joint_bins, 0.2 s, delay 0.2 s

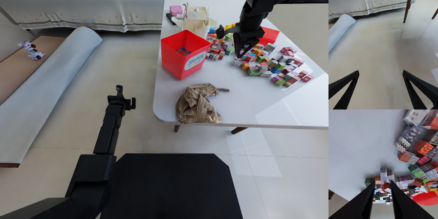R joints -103 33 120 -60 -88 58 75, 647 -285 62, -2 -21 -98, 99 -12 1, 35. L joints 5 -10 -1 87 1 0 -34, 602 270 -195, 84 7 -53, -1 -99 -15, 99. Torso joints 280. Base. Camera 220 24 320, 51 1 -86, 0 -100 -1

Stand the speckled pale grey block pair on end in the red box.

129 128 127 129 129 128 126 93 128 128 128 128 128 128 128 252 128 128 128 128
